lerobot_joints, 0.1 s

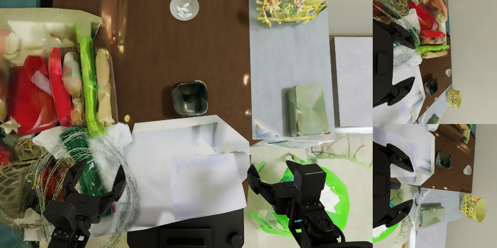R joints 36 -7 -3 -159 -4 83 6, 266 -234 168, 55 6 -83, 12 -99 0, 92. L joints 60 14 4 -145 12 25 1, 271 223 180, 81 -14 -57, -16 -99 2, 92. Camera 301 -1 852, 11 0 -99, 0 -100 0
{"right_j1.pos": 36.4, "right_j2.pos": -7.3, "right_j3.pos": -3.4, "right_j4.pos": -158.6, "right_j5.pos": -4.2, "right_j6.pos": 82.6, "right_j7.pos": 6.0, "right_grip.pos": 100, "left_j1.pos": 59.7, "left_j2.pos": 14.0, "left_j3.pos": 4.2, "left_j4.pos": -144.6, "left_j5.pos": 11.9, "left_j6.pos": 25.0, "left_j7.pos": 1.0, "left_grip.pos": 100}

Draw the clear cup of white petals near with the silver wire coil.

{"right_j1.pos": 35.9, "right_j2.pos": -5.5, "right_j3.pos": -3.2, "right_j4.pos": -158.3, "right_j5.pos": -4.2, "right_j6.pos": 82.8, "right_j7.pos": 5.4, "right_grip.pos": 93, "left_j1.pos": 59.2, "left_j2.pos": 15.3, "left_j3.pos": 4.9, "left_j4.pos": -145.6, "left_j5.pos": 11.8, "left_j6.pos": 27.5, "left_j7.pos": 0.3, "left_grip.pos": 100}
